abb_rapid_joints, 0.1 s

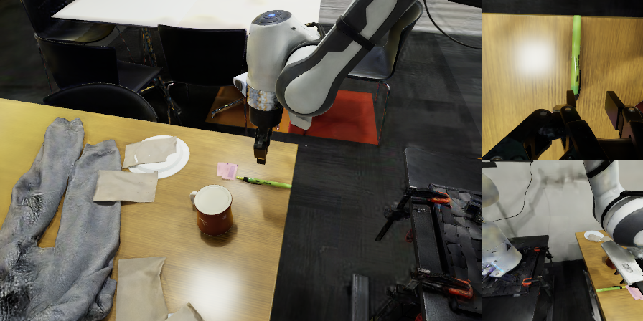R joints -29 32 14 -120 -15 151 -7, 557 -138 120, -1 1 -100, -3 100 1, 36. Camera 471 423 683, 17 -67 -72, -97 -25 0
MoveAbsJ [-29.2,32.1,14.3,-120.5,-14.8,151.0,-6.8], vmax, fine, tool0;
g_MoveTo 36.1;

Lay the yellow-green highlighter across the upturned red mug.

MoveAbsJ [-29.0,33.2,13.6,-121.0,-15.4,152.7,-6.7], vmax, fine, tool0;
g_MoveTo 35.7;
